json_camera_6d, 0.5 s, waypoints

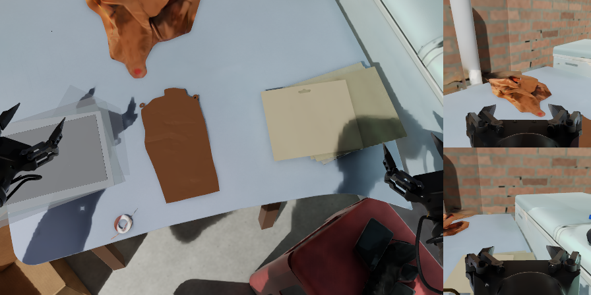R 330 -12 973, -19 -78 60, 98 -19 6, 88. L -330 -63 1004, 29 -74 60, 95 30 -9, 88. Camera 1106, 0 -37 -93
{"right": {"position": [0.330, -0.012, 0.973], "rotation": [-0.068, -0.602, -0.796, 0.980, -0.189, 0.059], "gripper": 0.088}, "left": {"position": [-0.330, -0.063, 1.004], "rotation": [0.109, -0.598, -0.794, 0.950, 0.299, -0.094], "gripper": 0.088}}

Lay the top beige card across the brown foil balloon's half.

{"right": {"position": [0.306, -0.003, 0.997], "rotation": [0.183, -0.699, -0.691, 0.950, -0.056, 0.308], "gripper": 0.076}, "left": {"position": [-0.330, -0.063, 1.004], "rotation": [0.109, -0.598, -0.794, 0.950, 0.299, -0.094], "gripper": 0.088}}
